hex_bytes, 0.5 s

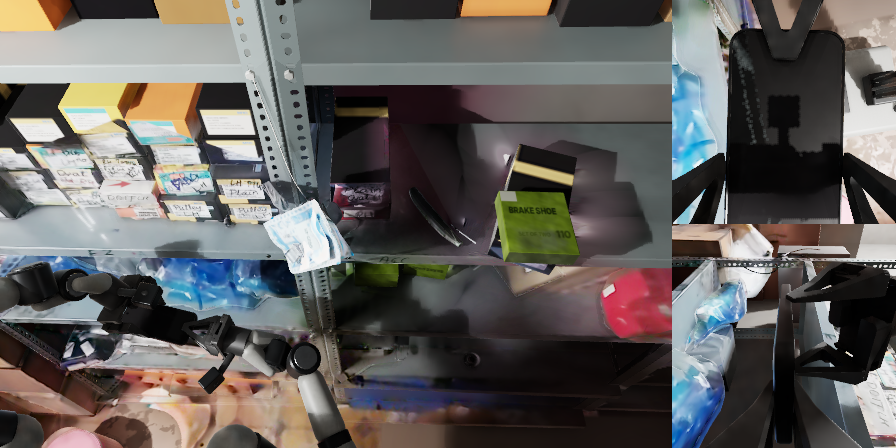R -340 917 391, -97 0 26, 0 -100 0, 10. L -417 903 410, 44 89 -10, -23 1 -97, 73. Base. Camera 816, -3 82 58, 100 4 0

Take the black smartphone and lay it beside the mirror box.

7DD7ED7C08267DC7F5FFF81E81D7EF7DA80781C002804803801
